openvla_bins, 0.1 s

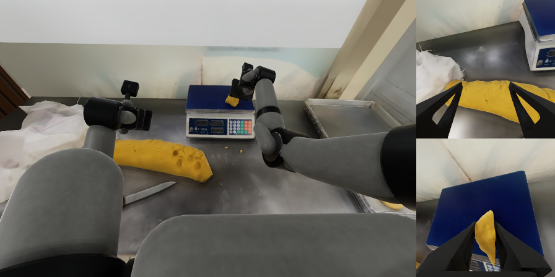R 122 -208 778, -25 -6 97, 94 22 25, 36. L -264 -72 598, -15 -7 99, 97 16 16, 89. Base. Camera 578, 2 -69 -73

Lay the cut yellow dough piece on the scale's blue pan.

128 128 128 128 128 128 103 128 128 128 128 128 128 252 128 128 128
